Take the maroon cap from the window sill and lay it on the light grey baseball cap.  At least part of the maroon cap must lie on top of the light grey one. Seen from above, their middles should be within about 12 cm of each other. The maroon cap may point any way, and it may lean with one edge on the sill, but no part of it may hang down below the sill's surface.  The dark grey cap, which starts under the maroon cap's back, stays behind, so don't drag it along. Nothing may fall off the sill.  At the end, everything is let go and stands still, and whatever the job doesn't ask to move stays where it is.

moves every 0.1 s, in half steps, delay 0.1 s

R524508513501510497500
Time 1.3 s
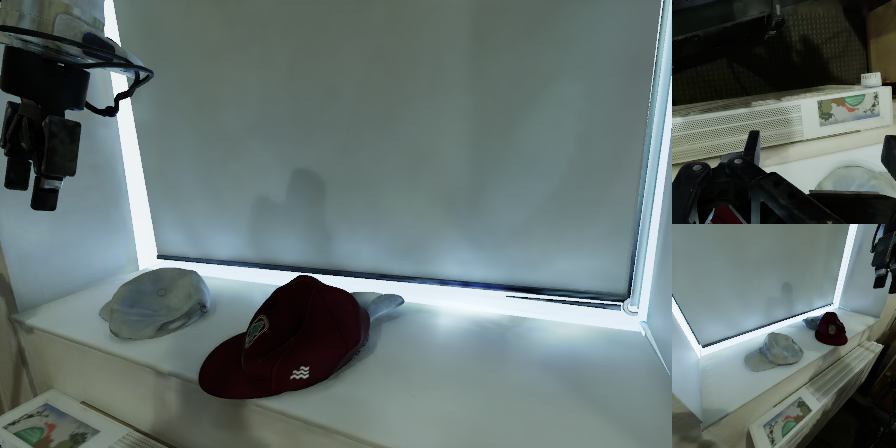C513 R411515357468594492421478558088e392416254

R549516527499522494500
R572524538498532492500
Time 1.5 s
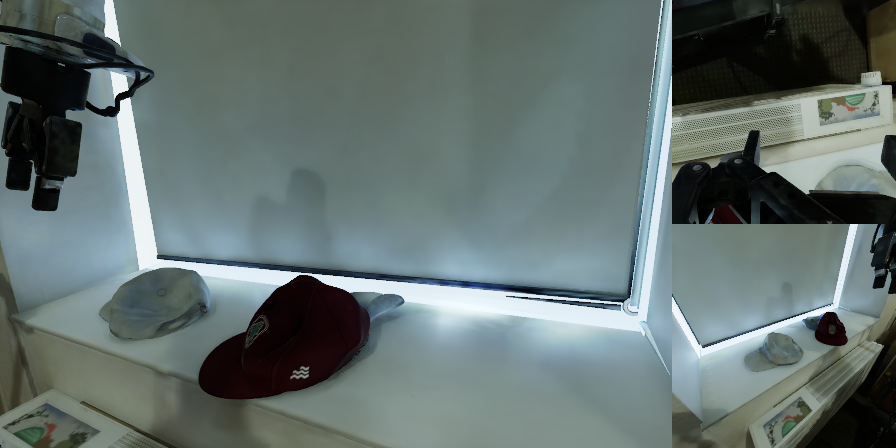C513 R412516358469595494423478560088e392415255

R586530546497538490500
R585530544497536490500
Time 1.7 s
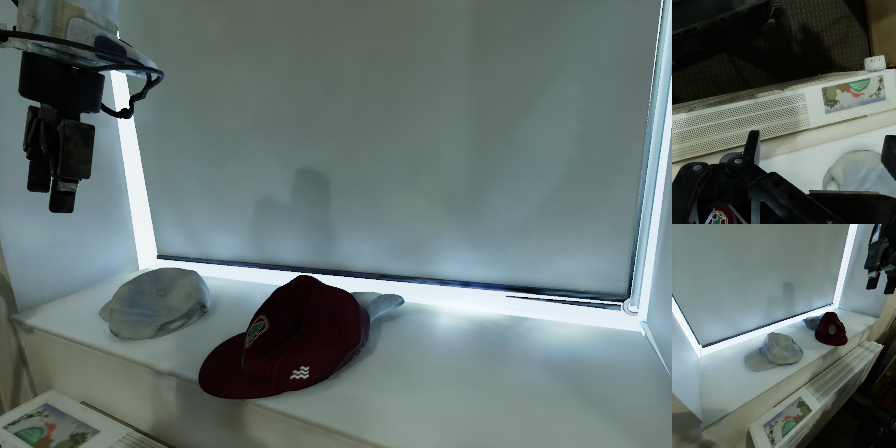C513 R416517360469595496427479565088e392415257

R586530546495536489500
R588530545495538489500
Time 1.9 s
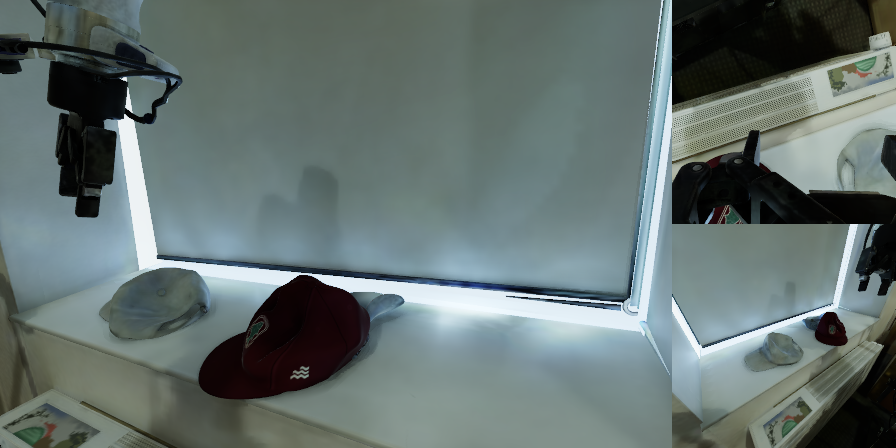C513 R422519363471596498432480571088e394415261

R584528542495536489500
R587530543495536489500
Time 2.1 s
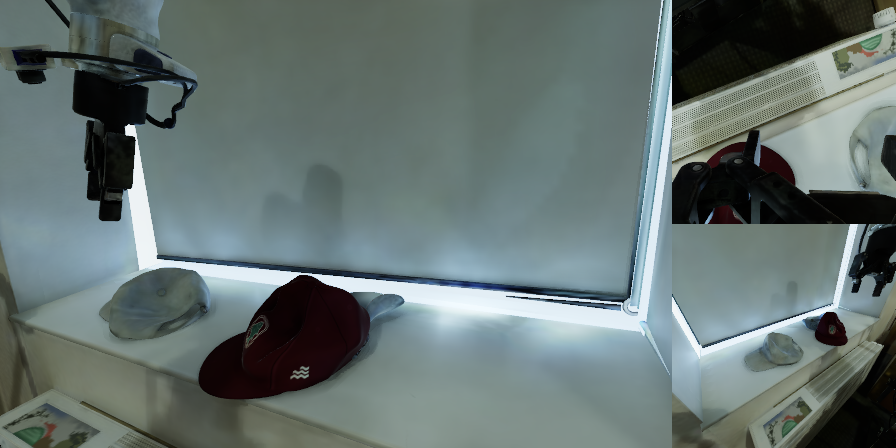C513 R429522367473596501440482578088e395414266

R588532545495538489500
R584530542494536490500
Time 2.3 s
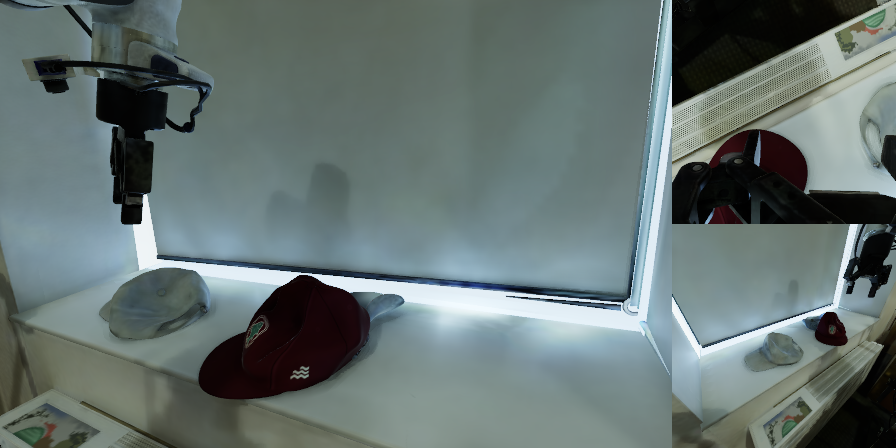C513 R433523370475597503445484582088e397414269

R584532542494536490500
R588534545494538487500
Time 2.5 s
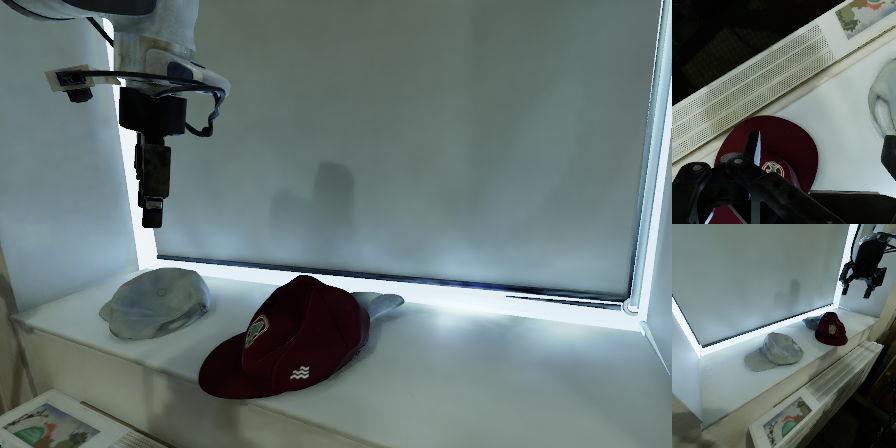C513 R439525373477597504452485587088e398414274

R584534542495536489500
R584536542495536489500
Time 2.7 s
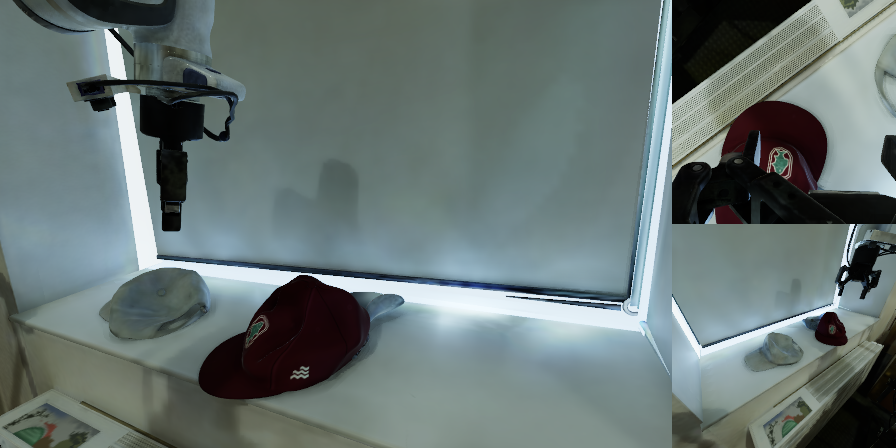C513 R445528376480598505460487591088e400415278

R587538543495538489500
R582536539495536489500
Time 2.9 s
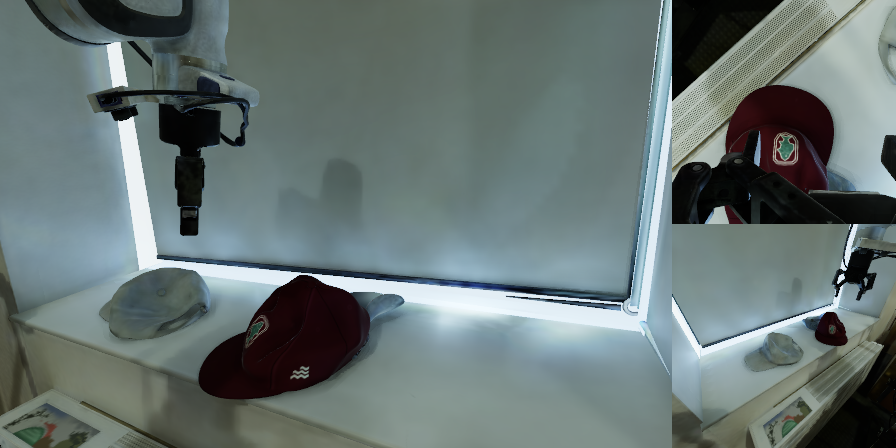C513 R450530379483598507468488594088e402416282

R583540541494536490500
R586542541495538489500
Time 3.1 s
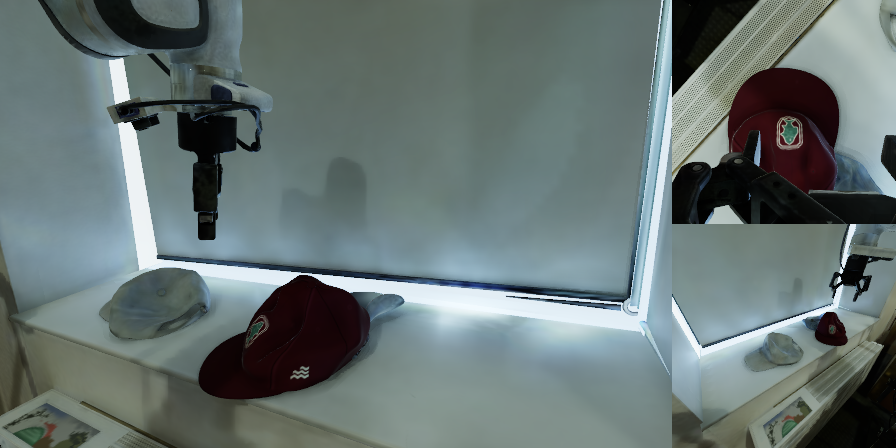C513 R455533382485599507476489596088e405417286

R582540539495536489500
R583546541495536489500
